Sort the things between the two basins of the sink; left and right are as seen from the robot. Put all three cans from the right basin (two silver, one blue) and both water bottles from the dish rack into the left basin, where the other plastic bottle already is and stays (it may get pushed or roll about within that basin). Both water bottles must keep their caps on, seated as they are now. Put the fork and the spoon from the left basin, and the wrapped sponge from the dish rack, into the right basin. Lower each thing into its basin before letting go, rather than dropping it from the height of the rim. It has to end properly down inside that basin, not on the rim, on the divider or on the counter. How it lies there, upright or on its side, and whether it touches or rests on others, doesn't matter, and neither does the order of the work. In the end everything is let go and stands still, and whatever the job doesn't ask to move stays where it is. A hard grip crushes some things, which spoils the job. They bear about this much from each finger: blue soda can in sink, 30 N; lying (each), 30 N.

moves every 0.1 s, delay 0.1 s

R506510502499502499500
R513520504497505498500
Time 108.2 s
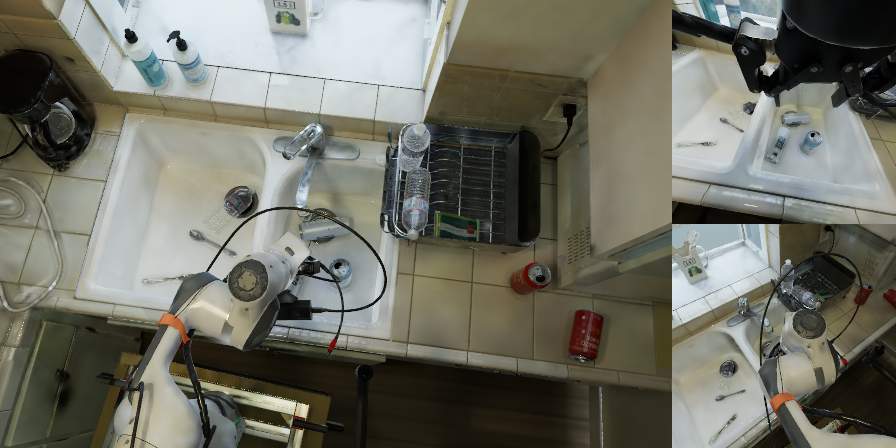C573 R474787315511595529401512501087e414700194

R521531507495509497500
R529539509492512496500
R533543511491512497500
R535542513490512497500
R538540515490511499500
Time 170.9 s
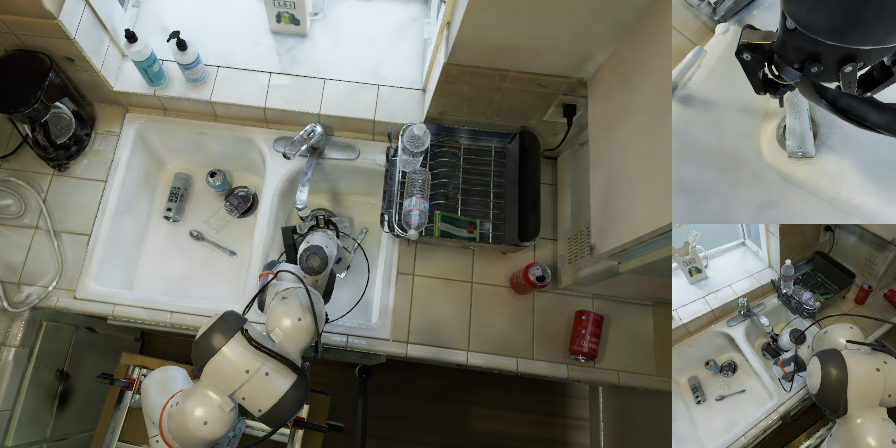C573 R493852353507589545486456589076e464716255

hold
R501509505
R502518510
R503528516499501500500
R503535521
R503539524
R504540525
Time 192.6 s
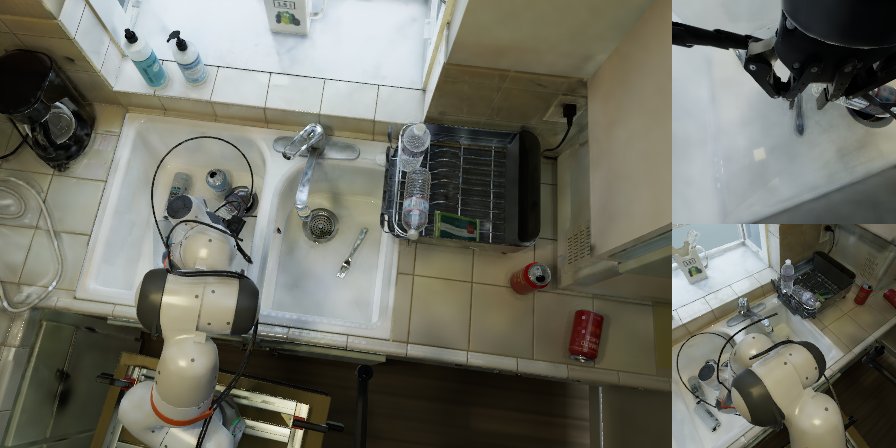C573 R408874349505600498456500410044e439722283

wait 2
R500503499
R500506499500502501500
R501509498
R500511499500503500500
R499512499500503500500
R498514500
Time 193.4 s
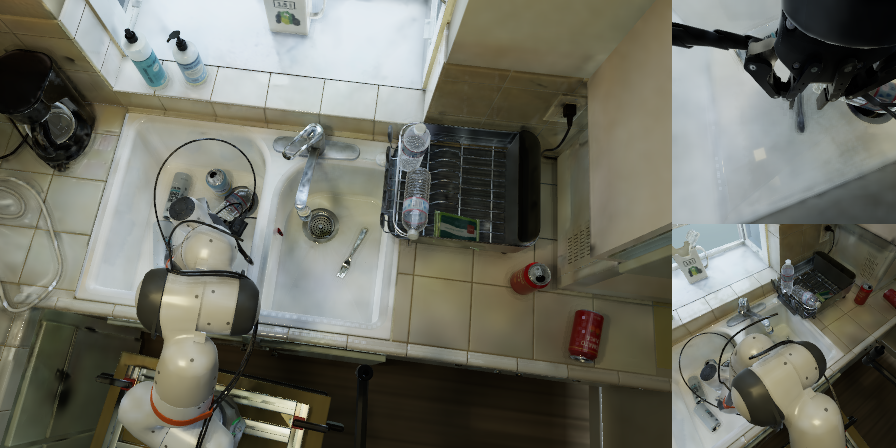C573 R409875348505600498454500411044e439722283

R497515500500503501500
R497516500
R497517501
R497518501
R497519502
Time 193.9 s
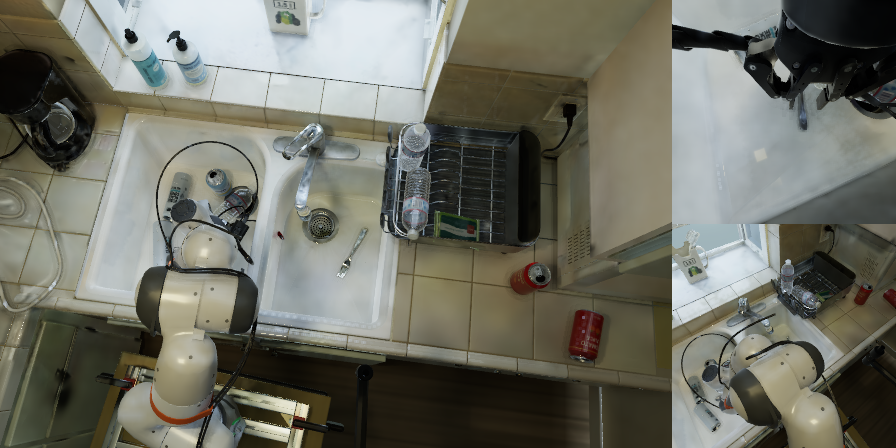C573 R409878347505600497452500412044e438723284

R497519503
R497519504
R497519505
R497518506
R497517507
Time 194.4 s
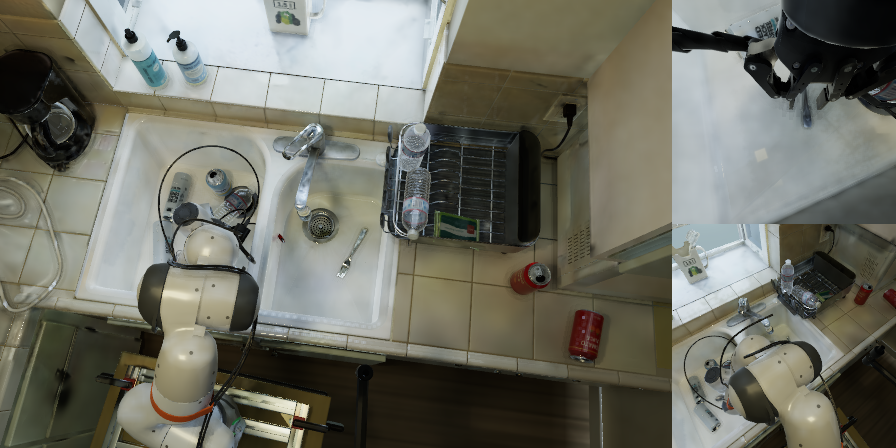C573 R410881346504600497452499412044e438724285

R497517508
R497516509
R497517509
R497517508
R497517508
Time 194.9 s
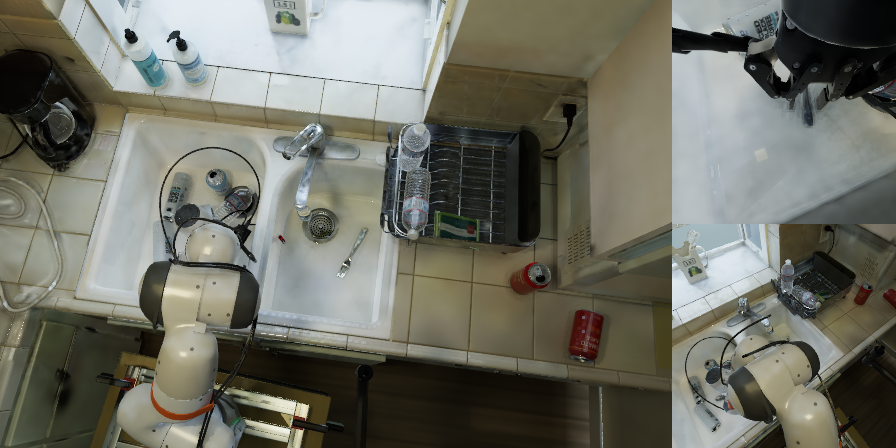C573 R410883346504600497452499412044e438726287

R497517507
R497517508
R497517508
R497517508
R497517507
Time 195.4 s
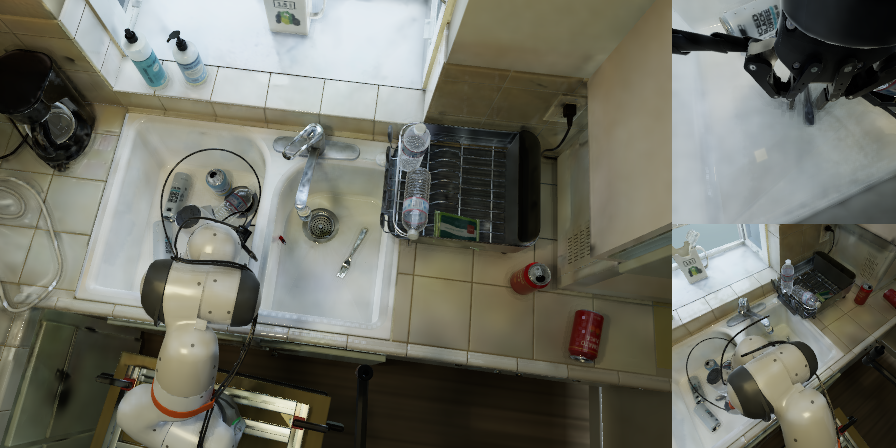C573 R410885346504600497452499412044e438727288

R497517507
R500500500
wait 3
R500499499
R500498499
R500498499500500500460
R499498500500500500460
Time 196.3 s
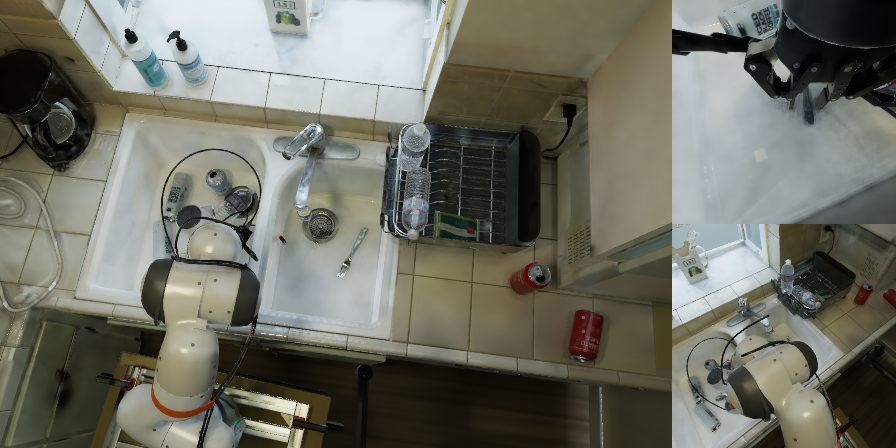C573 R410885346504600497452500412040e438727288

R498499500500500500460
R498499500500500500470
R498499500500500500480
R499500500500500500487
R500500500500500500488
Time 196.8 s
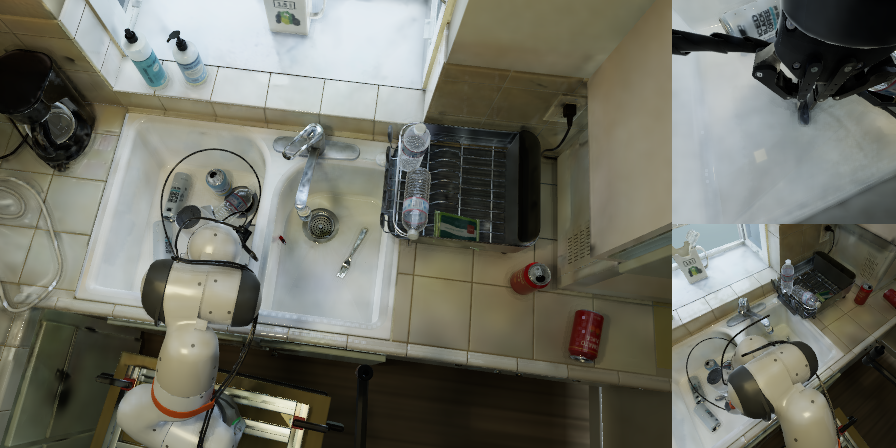C573 R410885346504600498452500412013e438727288

R501500500499500500488
hold
hold
hold
R501501499
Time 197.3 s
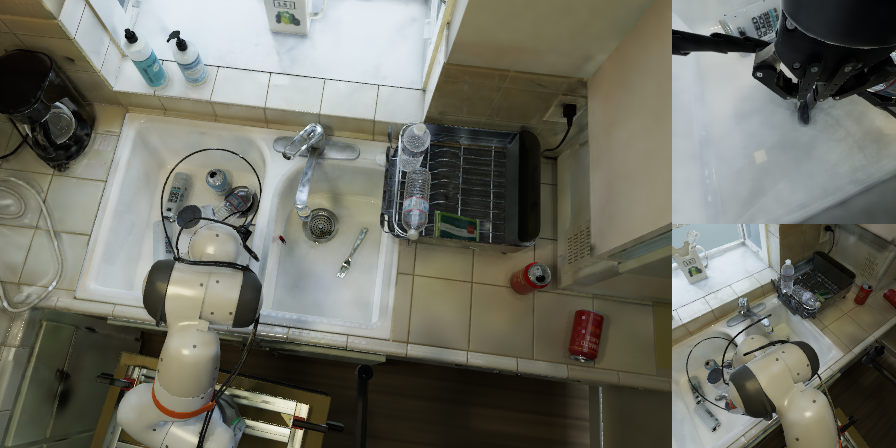C573 R410884346503600498451500413013e439727287

R500492499
R500483499499500499490
R501466499500501497490
R502451498500502496490
R504446495500502494490
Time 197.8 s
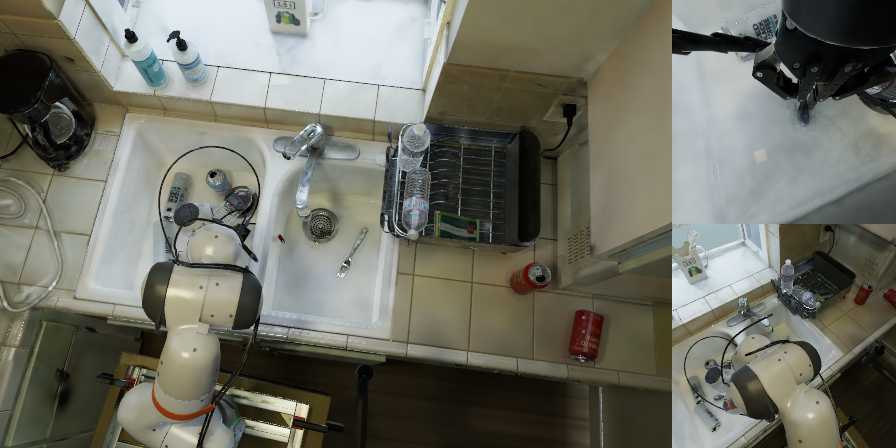C573 R409881346504600497451500413013e439725285

R505447493500502493490
R505463492500501495490
R504478492499501497490
R503490493
R502497495
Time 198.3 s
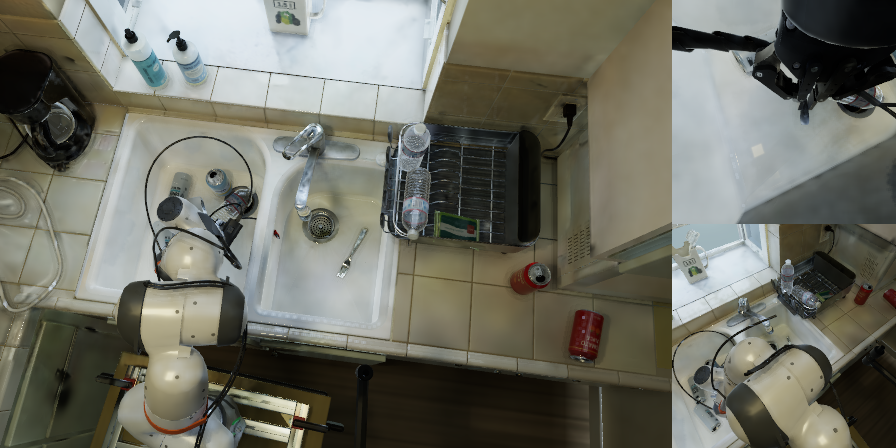C573 R410866346511599498449505414013e434714277

R500498497
R500498499
R500498500
R501498500
R501498500
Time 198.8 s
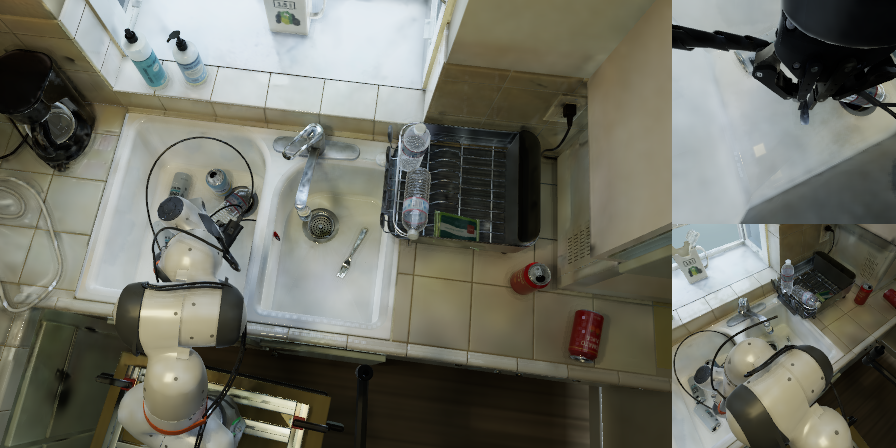C573 R410866345510599497448503415013e434714276

hold
hold
hold
R501489499501501498490
R502477498501503495490
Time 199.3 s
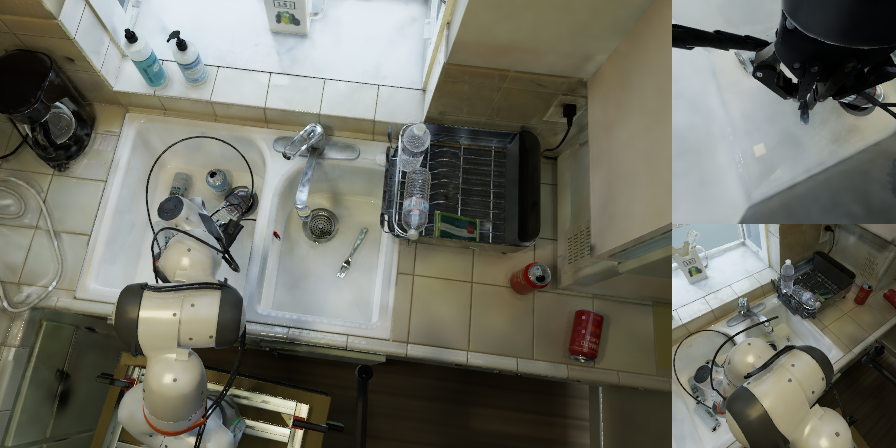C573 R410866345511599497448503414013e433713275

R506457496502507491490
R508440493503510487490
R513427490505513485490
R517420487507516484490
R524419484508518486490
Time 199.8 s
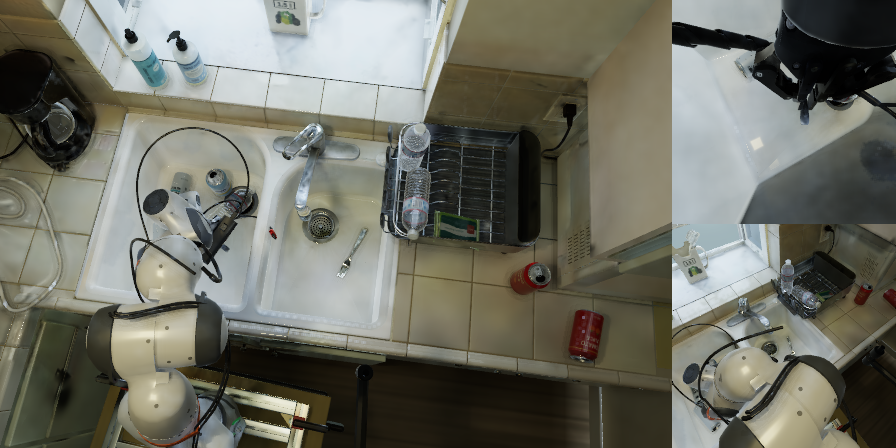C573 R414850344521598497442510419013e426705265

R530421482509519488490
R535430481510519492490
R538438481510519495490
R541451481510517497490
R542461483509515499490
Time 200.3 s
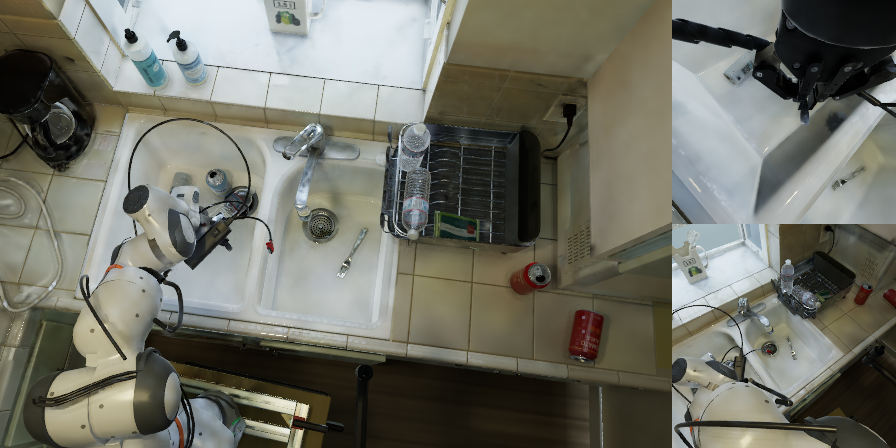C573 R425822338531595501425525438013e413695239

R543471484509513501490
R543478485509512502490
R544485487509511503490
R545489489510510504490
R545495491511510505490
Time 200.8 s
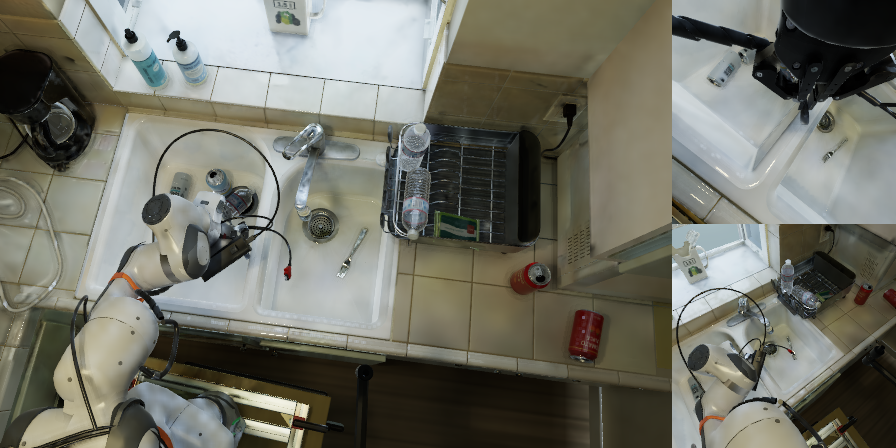C573 R441813331529596503416527454013e408694225

R546499491511510505490
R545504491510509506490
R545508492509509506490
R544512493508508506490
R544516494507508506490
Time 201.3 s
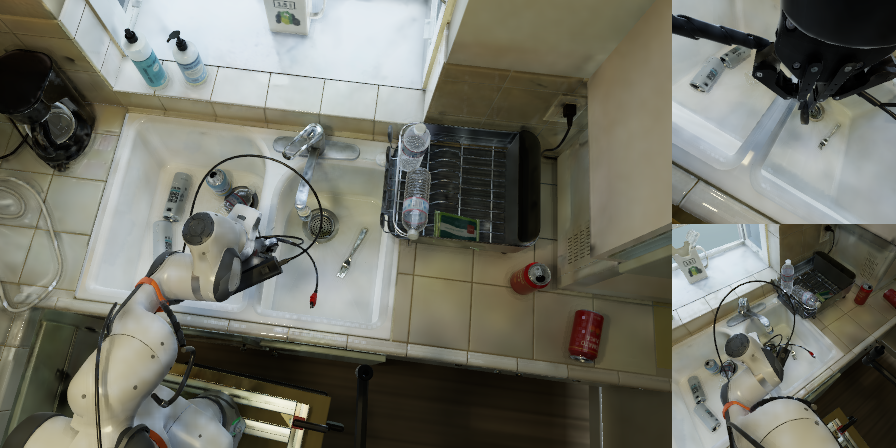C573 R458814325522597509408524468013e410694222

R543521496506508507490
R542526498505507507490
R541532500503506507490
R540537501502506507490
R538541503500505506490
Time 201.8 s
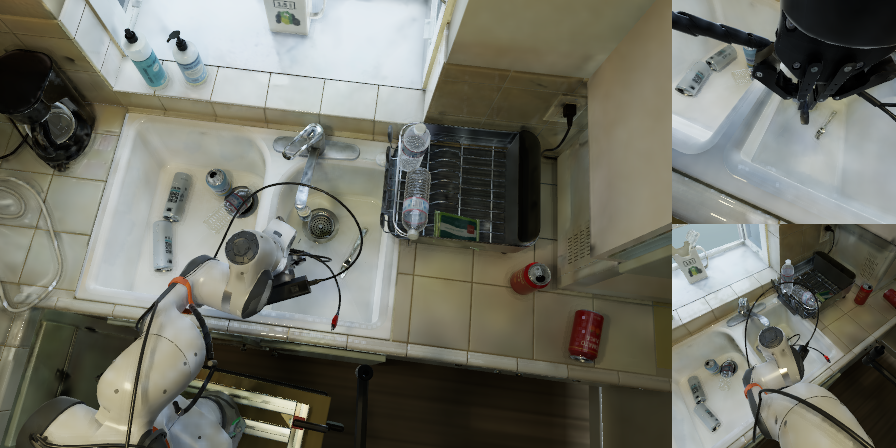C573 R470820320516598511404518477013e414694225

R538543506499504506490
R537545510498502505490
R536547512497501505490
R535550513496500504490
R533552514495500504490
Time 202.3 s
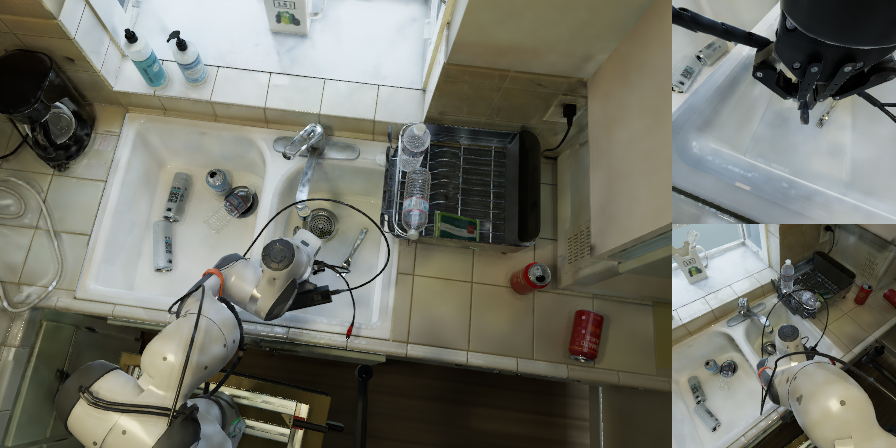C573 R479833317508599507402509481013e425695237

R531555514494499503490
R529556515494498503490
R528558515494498502490
R526558514495497501490
R523546513497498500490
